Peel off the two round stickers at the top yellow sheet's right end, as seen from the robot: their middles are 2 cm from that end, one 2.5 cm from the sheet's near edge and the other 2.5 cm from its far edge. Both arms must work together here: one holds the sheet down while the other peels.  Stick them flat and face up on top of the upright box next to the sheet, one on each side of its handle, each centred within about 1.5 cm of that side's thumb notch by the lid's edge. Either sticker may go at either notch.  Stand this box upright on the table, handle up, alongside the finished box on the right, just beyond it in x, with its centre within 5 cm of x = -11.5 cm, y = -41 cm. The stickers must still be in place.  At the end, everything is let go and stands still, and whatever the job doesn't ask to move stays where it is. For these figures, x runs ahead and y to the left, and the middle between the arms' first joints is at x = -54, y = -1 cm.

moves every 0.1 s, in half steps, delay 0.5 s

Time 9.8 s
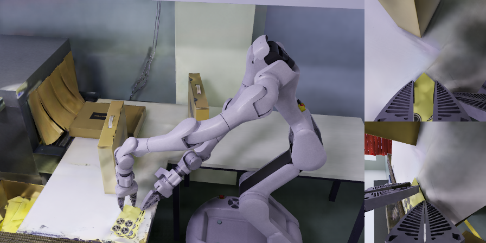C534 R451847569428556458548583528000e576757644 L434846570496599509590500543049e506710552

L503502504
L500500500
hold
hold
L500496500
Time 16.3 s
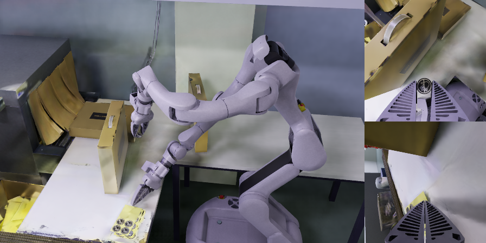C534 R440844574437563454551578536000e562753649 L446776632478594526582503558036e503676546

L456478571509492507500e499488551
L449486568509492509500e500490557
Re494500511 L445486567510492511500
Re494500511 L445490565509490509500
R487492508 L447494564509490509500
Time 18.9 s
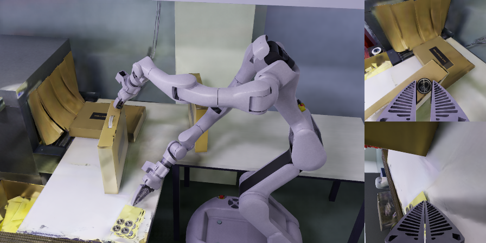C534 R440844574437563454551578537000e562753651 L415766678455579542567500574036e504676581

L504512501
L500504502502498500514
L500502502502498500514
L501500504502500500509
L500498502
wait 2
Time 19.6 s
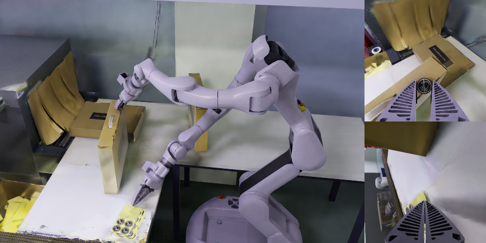C534 R440844574437563454551578537000e562753651 L417769678454579541567501574041e504678580

hold
L497492507
L493486509
L495488507
hold
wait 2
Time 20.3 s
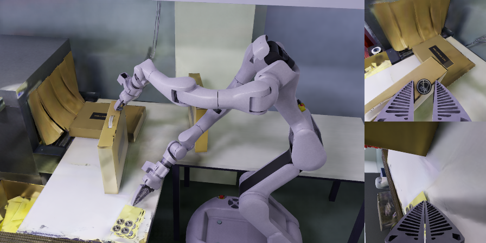C534 R440844574437563454551578537000e562753651 L416769679454579542567500574048e504678580

hold
hold
hold
hold
L496502501500500500475
L490502501500500500475
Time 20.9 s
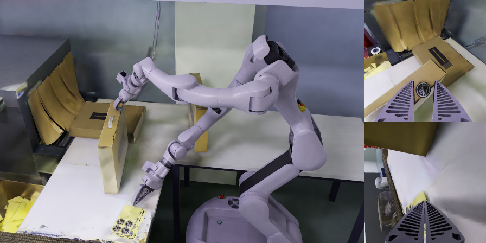C534 R440844574437563454551578537000e562753651 L416767680454579542567500574048e505677582

L488502504500500500489
L491500505
L491500505
L496504503500500500492
L502506500500500500492
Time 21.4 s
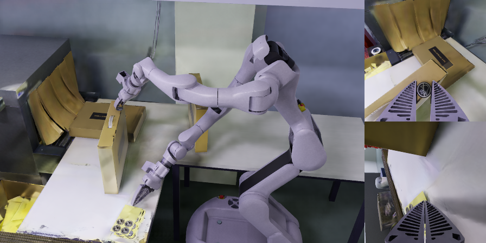C534 R440844574437563454551578537000e562753651 L415768679454579542567500574028e505676583

L504506497500500500495
L503506495
L504504497
L502502500
L502502502
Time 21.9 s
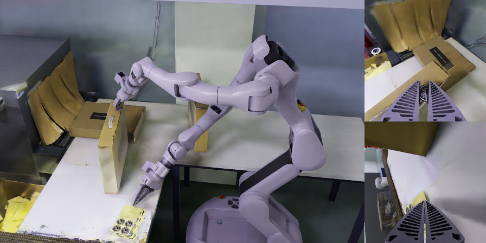C534 R440844574437563454551578537000e562753651 L414768680455579542567500574017e506676586

L502502502
L504502501
L504504501
L504504501
L500500500500500500500
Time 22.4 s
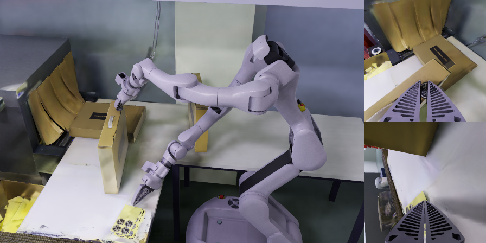C534 R440844574437563454551578537000e562753651 L414769679454579541568501574014e505677585

hold
L502500500
hold
L511478492
R500502500 L520458483
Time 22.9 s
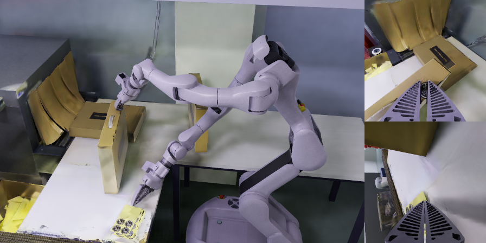C534 R440844574437563454551578537000e562753651 L414770679454579541568501574014e505677582

R498502500 L549472450498502498500
R500502498 L578498422495504497500
R501500494 L576530394491508491505
R501502496 L561546380488510488505
R500504498 L544548374486510488508e505524408
L536550374486510488506e510520416
R502502498 L529558368486510488508
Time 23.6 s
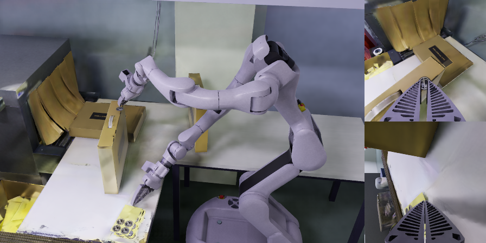C534 R440844574437563455551578537000e561753651 L424764671455580540569502572014e503677569

R502502498 L523554367486510490506
R502504498 L517550368484510490508
L518550370484512490506
R500502498 L516546370486512490508
R500502500502500500500 L516546370486510490506e522474454
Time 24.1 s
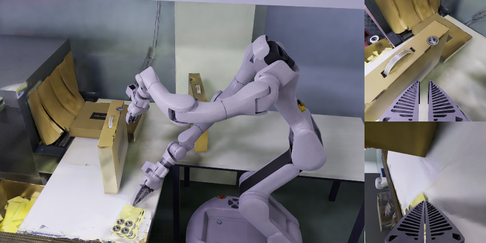C534 R440845574437563455551578536000e561752650 L435774645466587535576503565022e502681547

R500502500 L514544373486510490508e519472461
L503532382489510494507
R498504502 L504544388491510493508
R498504502 L509558392491512491506
R498502500 L506574402489512492508
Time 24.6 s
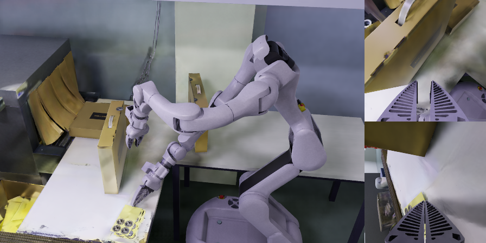C534 R440845574437563455551578537000e561752649 L441789612479594526583504555033e507680533

R498504500 L502584413489510492506
R498504500e493496505 L503602437489510492500
R500504500e493498507 L504618455488512490500
R492502511 L504622483493510493500
R495504509 L502622502497506496500
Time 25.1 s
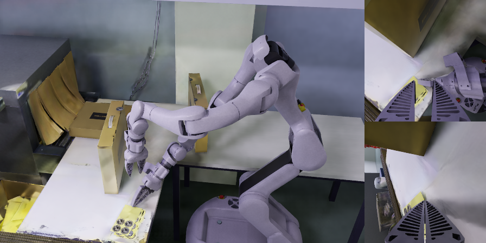C534 R440846574437563455551578537000e560752649 L445806578490598514589502545045e509679528

R499504504 L505600509e495576537
R501506504 L507578509e500564528
R500504502 L513546508
L509518507
L499502508
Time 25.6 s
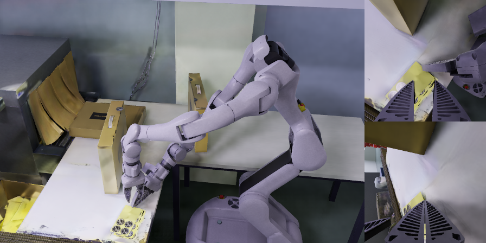C534 R440846573437563455551578537000e559751649 L444831566497600507592501538047e506689536

L499500506
L499500506
hold
hold
hold
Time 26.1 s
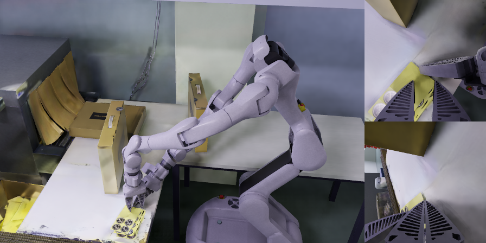C534 R439847574437563455551578537000e559751649 L445843567498600506593500538047e505700541

hold
L500504500
L502508500500498500500
L502512500
L500512498
L498508500
L498504502
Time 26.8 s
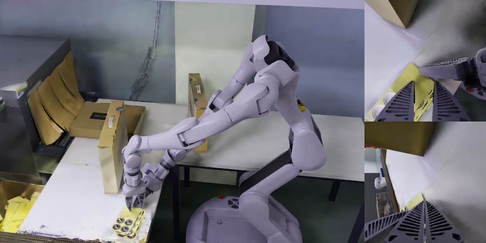C534 R439847574437563455551578537000e559751649 L445844568498600507593500537047e505700542

L498504500
L498504500
hold
L500504500
L500504500
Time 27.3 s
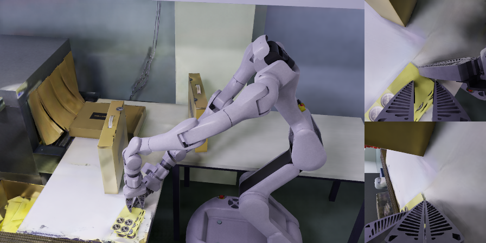C534 R439847574437563455551578537000e559751649 L445846567498600506593500538047e505702543

hold
L500500500
hold
hold
hold
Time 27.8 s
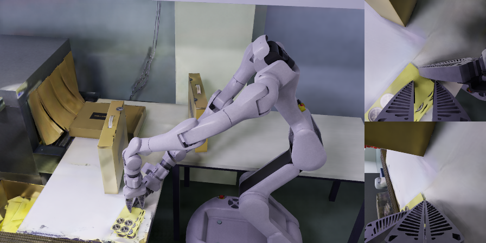C534 R439847574437563455551578537000e559751649 L445846568498600507592500538047e505702543

L500502500
hold
L500502500500500500495
L500502500500500500495
L500502500500500500495
L502502500500500500495
L502502500500500500495
L502502502500500498495
L504500501500500498495
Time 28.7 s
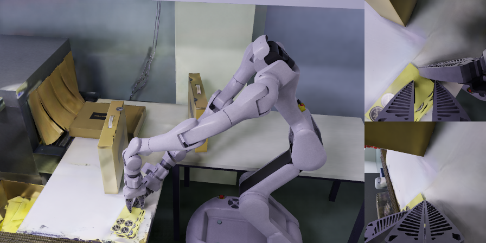C534 R439847574437563455551578537000e559751649 L444846567497600506592500538045e505702543

L504500501500500500495
L504502499500500500495
L504500497500500498495
L504500499500500498495
L502494500500500500509
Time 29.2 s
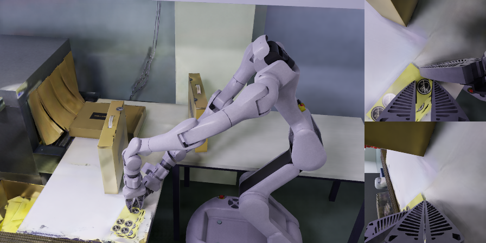C534 R439847574437563455551578537000e559751649 L444847568497600506592500538036e505703544

L502490498
L500482498
L497476494
L495474495
L495474495
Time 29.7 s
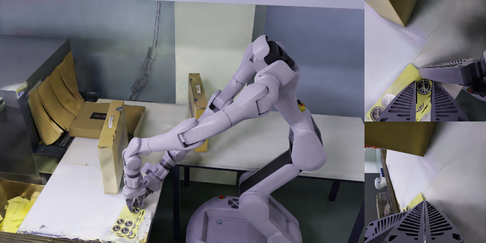C534 R439847574437563455551578537000e559751649 L445846568498600506593500538036e505702543

L497484496
L499494496
L499498496
L499498496
L499498496
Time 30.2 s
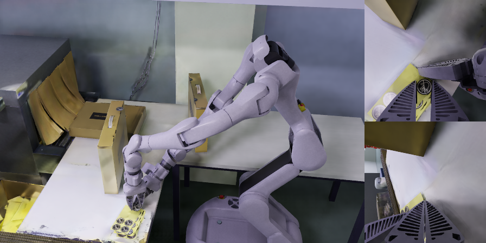C534 R439847574437563455551578537000e559751649 L445842568497600507593500537036e505700541

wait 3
R502494500 L499478504
R502486500 L497458510
R510464525505502491500 L490428528
R513462534507502491500 L491448523
R516442556510502488500 L488438532
R531422576524502468500 L490420544
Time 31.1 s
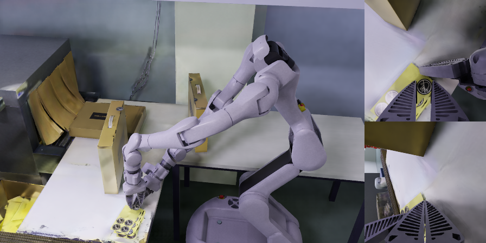C534 R440846573437563455551578537000e560752651 L445840568498600506593500538036e505697540

R531398590532502457500 L482398555
R507394574532480483500 L481398561505496503500
R484400557530458512500 L481398563507490505500e501464496
R479426553528446524500 L480402557507482507500e506474487
R475434550525442531500 L483408551509478509500
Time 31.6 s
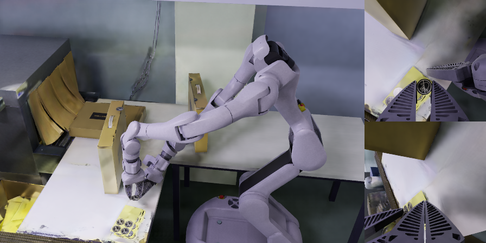C534 R446838580446574460560568543000e561755662 L444827573498600506592500538036e504690539

R475436550525442533500e460450601 L487412550509476509500
R475436552525442533500e459440595 L487414548509476509500
R468428555525442533500 L489420550509478509500
R472432555525440533500 L479412553510478511500
R477434552525440531514 L461404554510476513500e501444524
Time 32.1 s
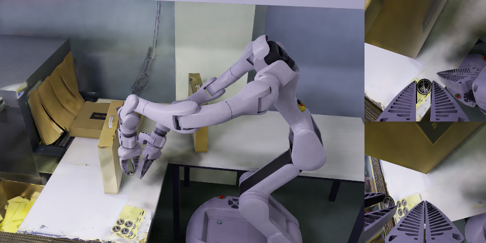C534 R448818595457585468544550575000e549749678 L438800588493599511588501547036e504680539

R477434552525442531507 L455406555508476513500e498454529
R477434550525442531507 L438412561510476513500
R479434550527440531500 L431424567512476512500
R479434550525440531507 L425462557510478511500
R479432548525442531507e496442541 L420492546510482511500e491488562
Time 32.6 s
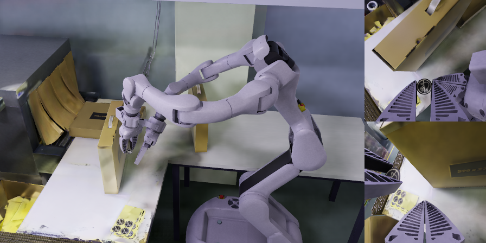C534 R444803606454580461484536592001e541735698 L436779602483597518575501566036e506673538

R479432550525442531510e500444540 L444518530507486507500e494498539
R484436545524442529507 L461516522505488507500
R478432544523442531510 L484514512503494504500
R472424540521440533507 L497508505
R470426541521440531510 L499502504
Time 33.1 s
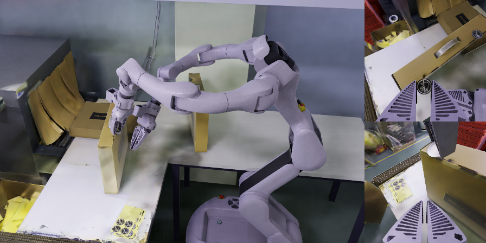C534 R439787618456576453428501569012e537717712 L419765615470593521558500581036e504666548

R470428541523440531507 L497500505e503486506
R453418553513464520512 L496500503e503482506
R439408567503488508510e484476488 L493488509
R416430561501498504506e466492458 L501498506
R404460548
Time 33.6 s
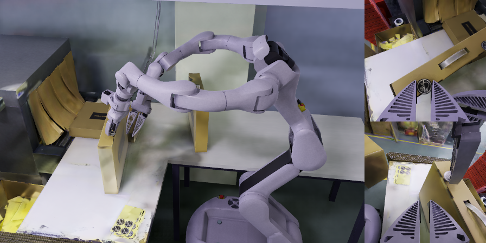C534 R436774630463577448407469519025e536704719 L415767617466592521554500584036e503667552

R433502524
R462528503
R489526495 Le503484506
R501510492 Le503484506
R503500493 L494490503
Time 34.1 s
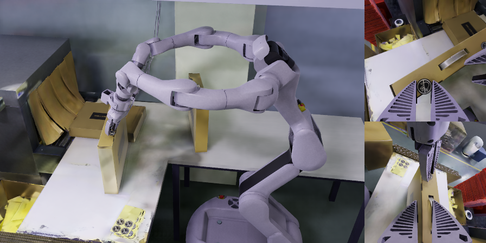C534 R418758647465577447408460503036e532698715 L414767618466591522554500584036e504665553

R503500495
R503500495 L501504496
R503500495 L501504496
R501500496
hold
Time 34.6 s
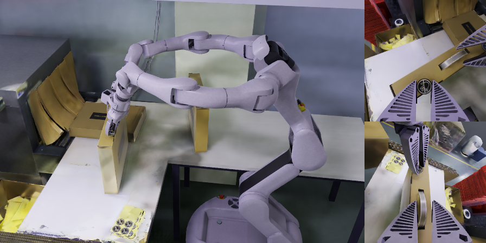C534 R413762647464577447409460503036e527700707 L414766618466591522554500584036e504664554

hold
hold
hold
L505506503
L511512506
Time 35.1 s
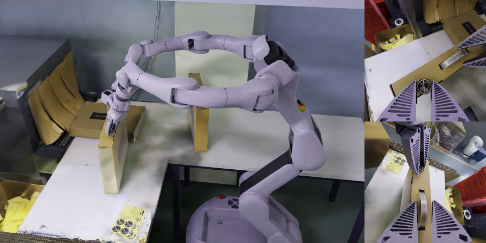C534 R413762647465577447408460502036e527700707 L414767618466592521554501584036e504663554

L508514499
L503514495
L499510496500500500514
L499506496500500500514
L497504494500500500509
L495502493
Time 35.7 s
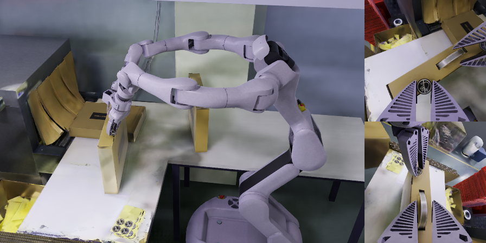C534 R413762647465577447409460502036e527700707 L416768619466591522555500584036e504664553

L495502493
L495502493
L497502494
L494494499
L488486504
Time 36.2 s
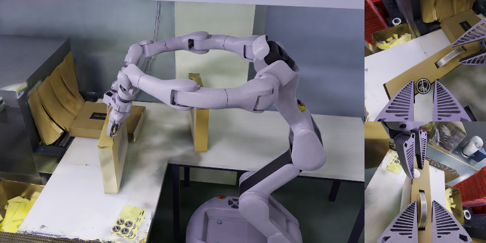C534 R413762647465577447409460502036e527700707 L417769620467591523555499583048e504664553

L495490507
L499494506
L502498502
hold
hold
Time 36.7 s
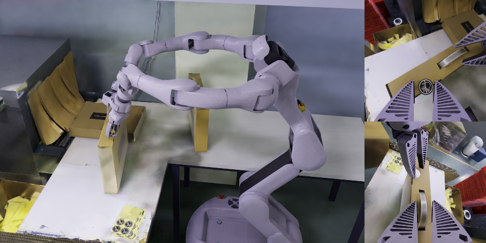C534 R413762647465577447409460502036e527700707 L415769619466591522554500584048e504664553

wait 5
L497500505500500500475
L493500507500500500475
L491502509500500500489
L491504509
L495504507
